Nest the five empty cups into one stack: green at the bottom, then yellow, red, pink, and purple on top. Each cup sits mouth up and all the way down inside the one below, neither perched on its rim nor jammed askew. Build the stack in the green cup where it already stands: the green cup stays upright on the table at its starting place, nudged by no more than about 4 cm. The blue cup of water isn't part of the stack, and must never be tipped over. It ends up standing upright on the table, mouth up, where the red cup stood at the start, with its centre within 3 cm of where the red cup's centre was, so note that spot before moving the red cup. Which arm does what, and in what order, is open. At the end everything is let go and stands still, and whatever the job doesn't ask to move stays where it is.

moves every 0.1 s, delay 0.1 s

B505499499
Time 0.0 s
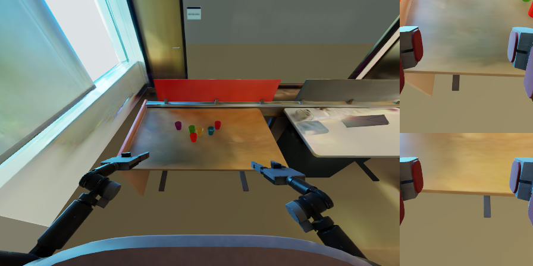C547 R599690366498569573600501502105e606625231 L396691383499568573600502500105e393623247 E500547

R497504497 B510498496
R497504497 L499498500 B514498494
R498504497 L499498500 B517497493
R498504497 L499499501 B518497492
R497504496 B518496491
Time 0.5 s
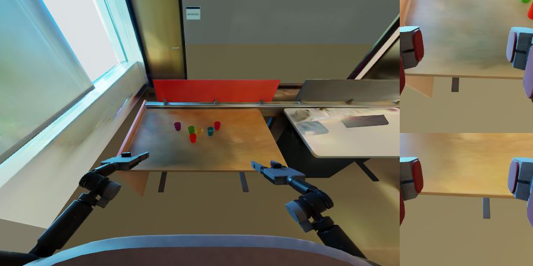C547 R597687364498569573600501502105e603622229 L393688381499568573600502500105e390620245 E500547

R499502498 B519496491
B519496491
B519497492
B518497492
B518497491
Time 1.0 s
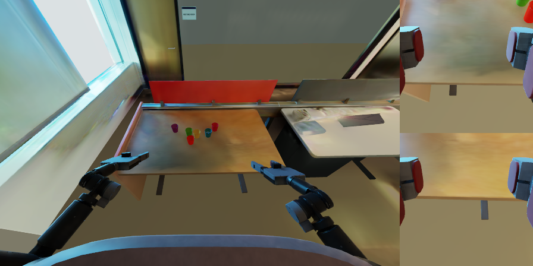C547 R599693358499569573600501501105e605629223 L396694376499568573600502499105e392627241 E500547

B518496491
B518496491
B518496491
B518496492
B518497492
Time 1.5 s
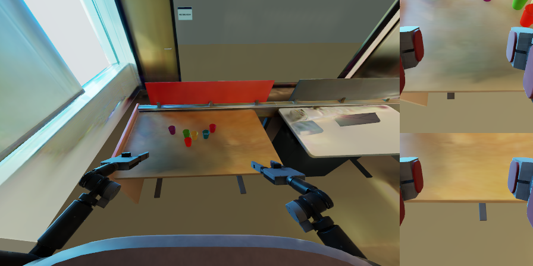C547 R603694362498569573600501502105e609629227 L399695380499568573600502500105e396627244 E500547

B519497492
B519497491
B519496491
B518496491
B518496491
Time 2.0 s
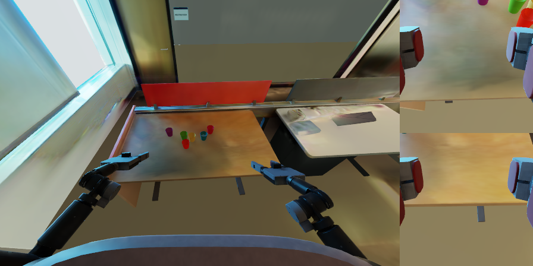C547 R601689363498569573600501502105e607625228 L397690381499568573600502499105e394623245 E500547

B518496492
B518496492
B519496491
B519497491
B519497491
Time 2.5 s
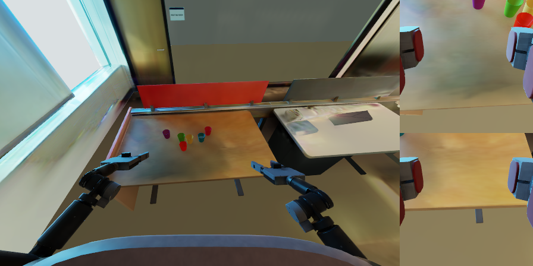C546 R600689364498569573600501502105e606624229 L397690381499568573600502500105e393623246 E500547

B518497491
B518496492
B518496492
B518496491
B519496491
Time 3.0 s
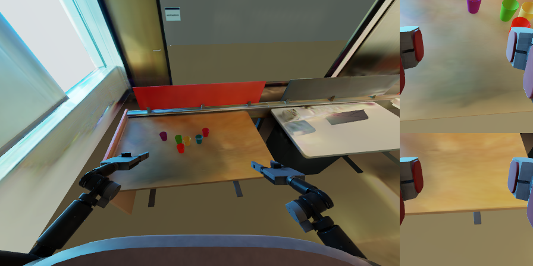C547 R600690363499569573600501501105e606625228 L396691382499568573600502499105e392623246 E500547

B519497491
B519497491
B518497492
B518496492
B518496492
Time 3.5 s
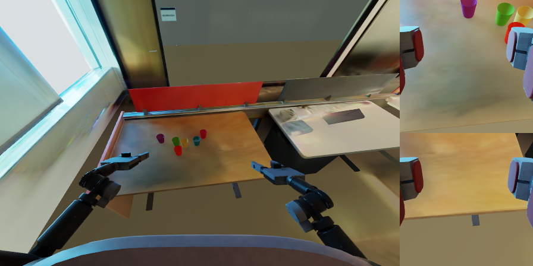C546 R598691364498569573600501502105e605626229 L395692382499568573600502500105e391624247 E500547

B518496491
B519496491
B519497491
B519497491
B518497492
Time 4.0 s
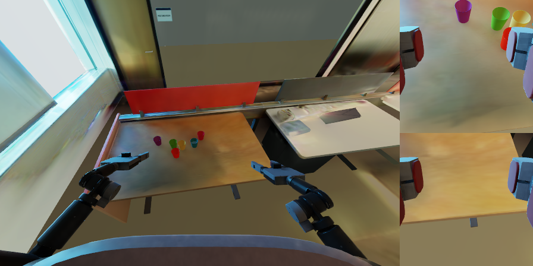C547 R600692364498569573600501502105e607627229 L396693381499568573600502500105e394625245 E500547

B518496492
B518496491
B518496491
B519496491
B519497491
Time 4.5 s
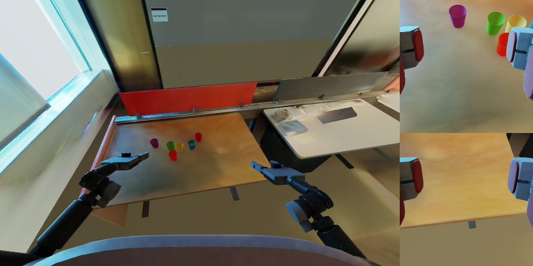C546 R602690363499569573600501501105e608626228 L398691382499568573600502499105e395624246 E500547

B519497492
B518497492
B518496492
B518496491
B519496491
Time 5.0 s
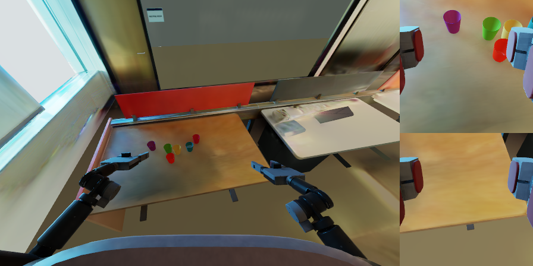C547 R599692364498569573600501502105e606627229 L396693382499568573600502500105e393625246 E500547

B519497491
B519497491
B519497492
B518496492
B518496491
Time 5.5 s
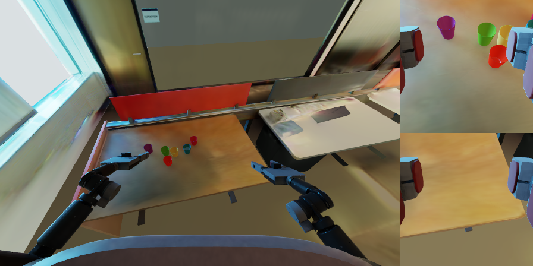C546 R598689364498569573600501502105e605624229 L394690381499568573600502500105e392622245 E500547

B518496491
B518496491
B519497491
B519497491
B519497492
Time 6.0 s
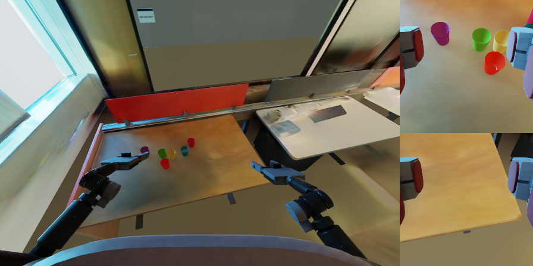C546 R598689364498569573600501502105e605625229 L395690382499568573600502500105e391623246 E500547

B519497492
B518496491
B518496491
B518496491
B519497491
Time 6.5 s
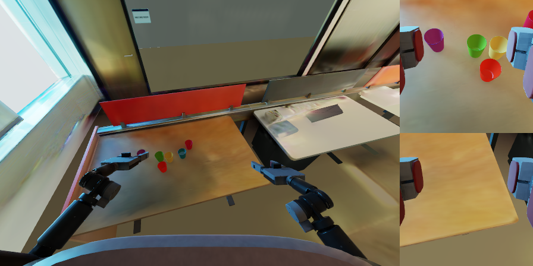C547 R600692365497569573600501503105e607627230 L396692380498568573600502501105e394625244 E500547

B519497492
B519497492
B519496491
B518496491
B518496491
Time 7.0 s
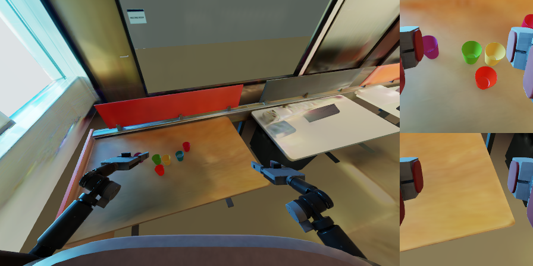C546 R602690368499569573600501500105e606625232 L398691388500568573600502498105e393623252 E500547

B518497492
B518497492
B519497491
B519496491
B519496491
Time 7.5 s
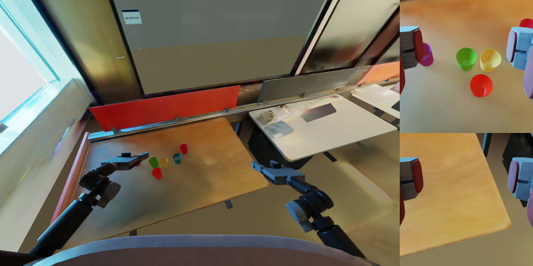C547 R599691362499569573600501501105e605626226 L396692380499568573600502499105e392624244 E500547

B519496492
B519497492
B518497491
B518497491
B518497491
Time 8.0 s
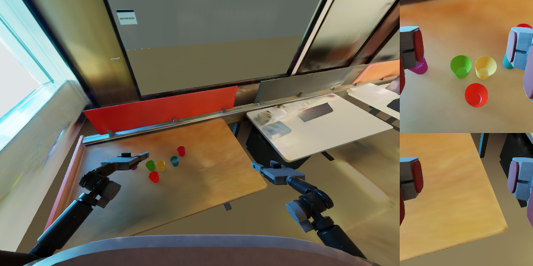C547 R601692361499569573600501501105e606627226 L397693380500568573600502499105e393625244 E500547

B519496491
B519496492
B519496492
B519497491
B519497491
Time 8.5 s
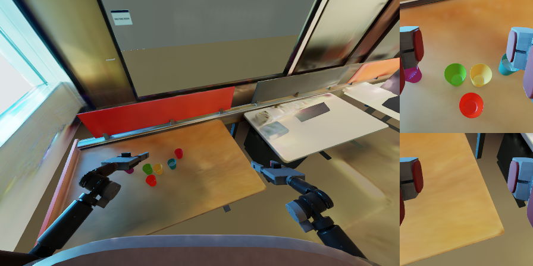C547 R601690364498569573600501502105e607626229 L397691382499568573600502499105e394624247 E500547

B519497491
B519496491
B518496492
B518496492
B518497491
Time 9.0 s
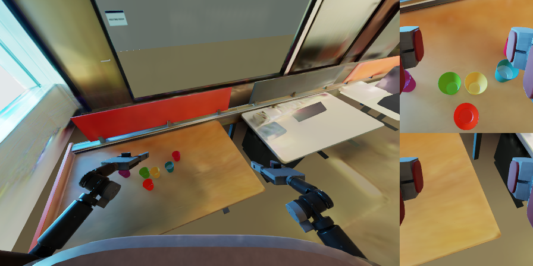C546 R600690363499569573600501500105e605626228 L397691383500568573600502498105e392624248 E500547

B519497491
B519497491
B519497492
B519496492
B519496492
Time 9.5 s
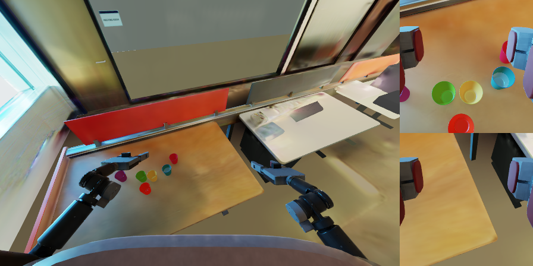C546 R601689364499569573600501501105e607624229 L398690383499568573600502499105e394622247 E500547

B519496491
B519497491
B518497491
B518497491
B518497492
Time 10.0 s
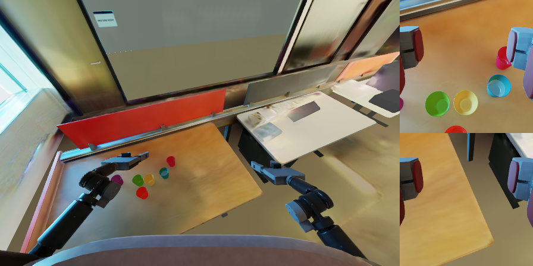C546 R596689364499569573600501501105e601624228 L393690383500568573600502499105e388622248 E500547

B519497492
B519497491
B519496491
B519496491
B519496491
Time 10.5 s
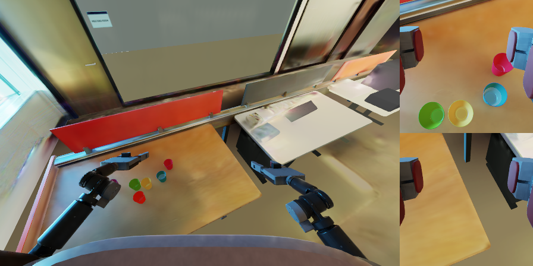C546 R600690361498569573600501502105e606625226 L396691378499568573600502500105e393623243 E500547

B519497492
B519497492
B518497491
B518497491
B518497491
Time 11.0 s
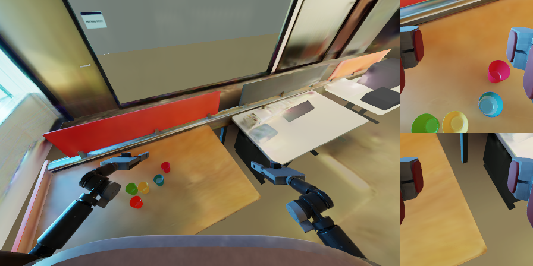C547 R601691365498569573600501502105e608626230 L398692382499568573600502500105e395624246 E500547

B519497491
B519496492
B519496492
B519496491
B519497491
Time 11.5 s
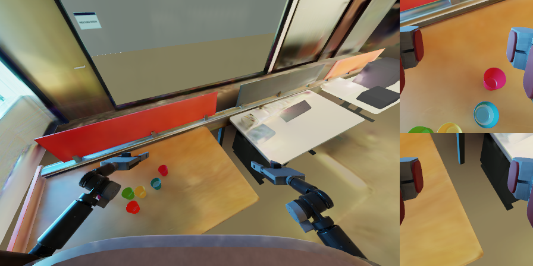C546 R602691365498569573600501503105e609627230 L398692381498568573600502501105e396625245 E500547

B519497491
B519497491
B519497492
B519497492
B519497492
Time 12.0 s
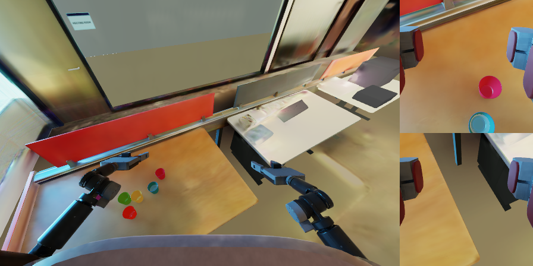C547 R598695362498569573600501502105e604630226 L395695380499568573600502499105e391628244 E500547

B518496491
B518496491
B518496491
B519497491
B519497492
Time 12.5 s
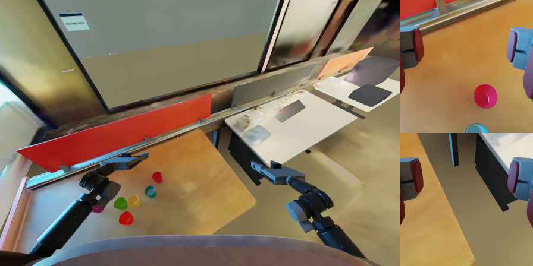C548 R601694365498569573600501503105e608629230 L397694381498568573600502501105e395627244 E500547

B514498494
B509498496
hold
hold
hold
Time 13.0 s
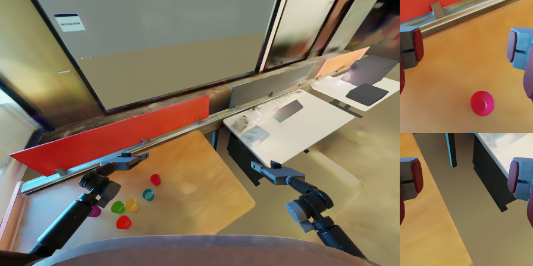C546 R601690366498569573600501503105e608625231 L397691382498568573600502500105e394623246 E500547

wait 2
L499500497499501499500
L498500493498503498500
L492499480494509499500
L488499467491514500500
L483498455488518502500
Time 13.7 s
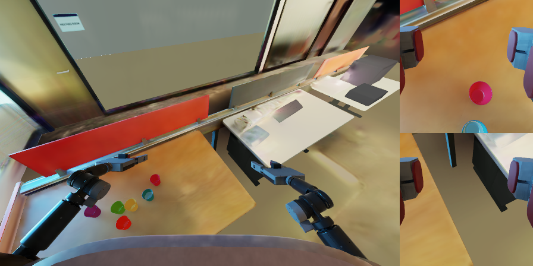C546 R601690366498569573600501503105e608625231 L396691376507573568600499491105e383620245 E500547

L479499445485522504500
L477500443486524506500
L476502444486523507500
L477513444486523508500
L477522444487523509500
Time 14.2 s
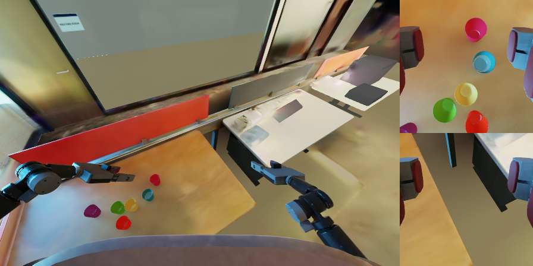C546 R601690366498569573600501503105e608625231 L385694342523590536584500446105e352600246 E500547

L481526452490519509500
L486527461492515508500
L492518476495509505500
L497508489498504502500
L498503497
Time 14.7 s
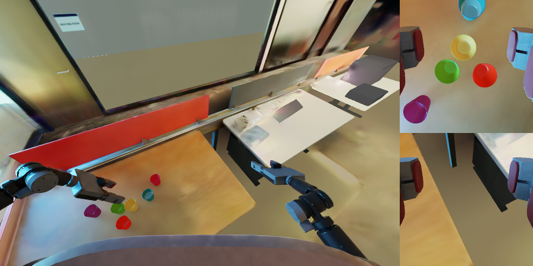C546 R601690366498569573600501503105e608625231 L380704324520596518569499427105e347594248 E500547

hold
hold
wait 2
R500507500e500507500 L500507500e500506501
R500514500e500514500 L500514500e500513501
R499518500e499516499 L499518500e501517501
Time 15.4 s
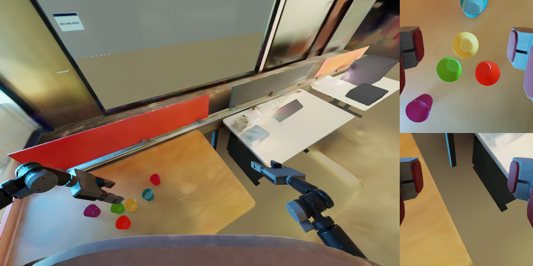C547 R600691363499569573600501501105e606627228 L378706324519597518567500426105e345595248 E500547

R500517499e500516500 L501516500e501517501
R500517500e500518500 L500517500e500518501
R500518500e500518500 L500518500e500518501
R500518500e500517500 L500518500e501518501
R500517500e500517500 L500517500e501517501
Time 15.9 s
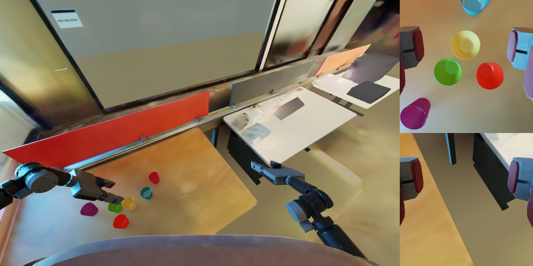C546 R602695361498569573600501502105e608630226 L379709321519597518568500426105e347597246 E500547

R500517500e500518500 L500517500e500517501
R500518500e500518500 L501518500e500518501
R500518500e500518500 L500518500e501518501
R500518500e500517500 L500517500e500517501
R500517500e500517500 L500517500e500517501
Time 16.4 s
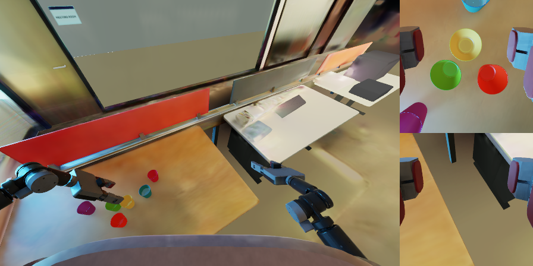C547 R600691365498569573600501502105e607626230 L377706325519597518568500426105e346594249 E500547

R500517500e500518500 L500518500e500518501
R500518500e500518500 L500518500e501518501
R500517500e500517500 L500517500e501518501
R500517500e500517500 L500517500e500517501
R500518500e500518500 L500518500e500517501
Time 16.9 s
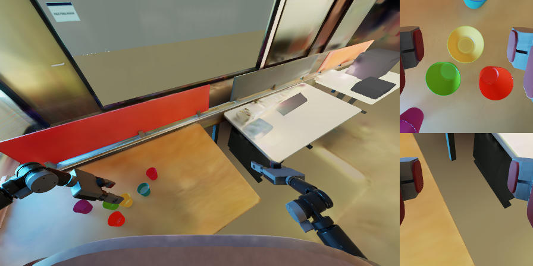C546 R599694360498569573600501502105e605629225 L376709320519597518567500426105e344597245 E500547

R500518500e500518500 L500518500e500518501
R500517500e500518500 L500517500e501518501
R500511500e500511500 L500511500e501512501
R500506500e500505500 L500506500e500505501
R500503500e500503500 L500503500e500503502
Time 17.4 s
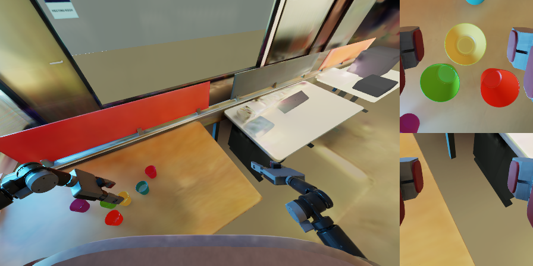C546 R595689364497569573600501504105e603624229 L373704321519597518569500427105e342592245 E500547

R500503500e500504500 L500503500e500503501
R500503500e500505500 L500503500e499504501
R500503500e500506500 L500502500e499504501
R500503500e500505500 L500503500e500504501
R500502500e501504500 L500503500e500503501
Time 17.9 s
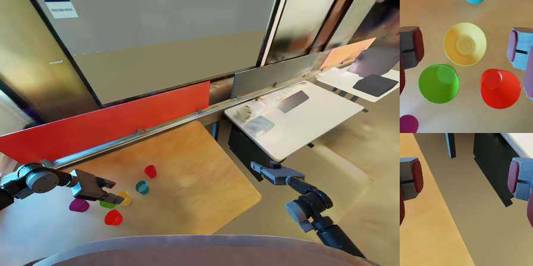C546 R595690364497569572600501503105e603624229 L373704321519596518569500427105e342592245 E500547

R500503500e500505500 L500503500e499503501
R500503499e500506500 L500503500e499504502
R500503500e500504500 L500503500e500504501
R500503500e500503500 L500502500e500503501
R500503500e500504500 L500503500e500503502
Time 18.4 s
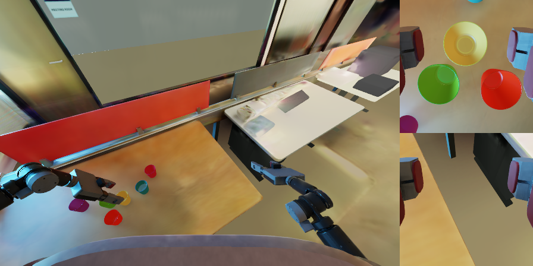C546 R601692363498569573600501502105e607627228 L378706323519597518567500426105e346595248 E500547

R500503500e500505500 L500503500e499503502
R500503500e500506500 L500503500e499504502
R500503500e500505500 L500503500e500504501
R500502500e501504500 L500502500e500503501
R500503500e501505500 L500503500e500504501
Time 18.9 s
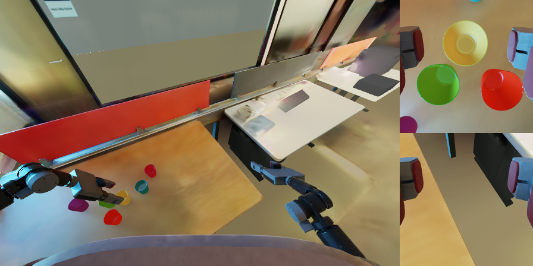C546 R601692362498569573600501502105e607627228 L378706323519597518567500426105e346595248 E500547

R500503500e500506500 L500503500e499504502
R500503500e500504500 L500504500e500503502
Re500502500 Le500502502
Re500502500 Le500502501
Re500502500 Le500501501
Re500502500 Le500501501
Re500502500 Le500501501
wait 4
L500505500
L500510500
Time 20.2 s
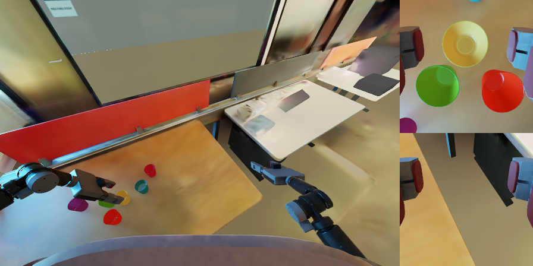C547 R598696360498569572600501503105e606631225 L376711319519597518568500427105e345600243 E500547

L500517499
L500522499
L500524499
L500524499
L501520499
